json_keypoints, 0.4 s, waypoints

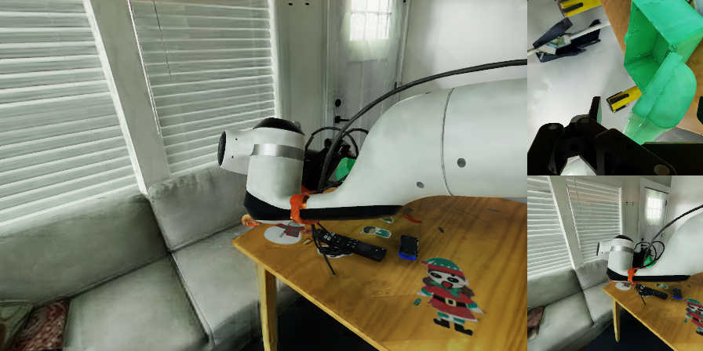R 664 -32 112, -28 -88 -37, 42 23 -88, 87. Camera 354 536 374, 68 -62 -38, -70 -71 -9
{"arm": {"points": [698.2, 73.8, 156.6, 642.0, -44.8, 158.8, 686.5, -19.8, 65.2]}}

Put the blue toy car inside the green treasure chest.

{"arm": {"points": [666.2, 97.7, 214.8, 602.5, -11.6, 179.7, 668.5, 25.9, 104.9]}}
